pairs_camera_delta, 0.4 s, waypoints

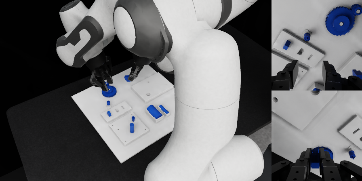R -14 -59 1116, -34 57 75, -25 71 -65, 11. L -109 -26 1062, 27 69 67, 37 -72 59, 34. Camera 884, -2 -69 -73

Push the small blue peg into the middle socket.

R: position x=-14 y=+14 z=-34 rotation rx=-1.4 ry=-4.2 rz=-10.3 grip=-11 | L: position x=+12 y=-22 z=+2 rotation rx=-2.3 ry=-7.1 rz=-11.4 grip=-1
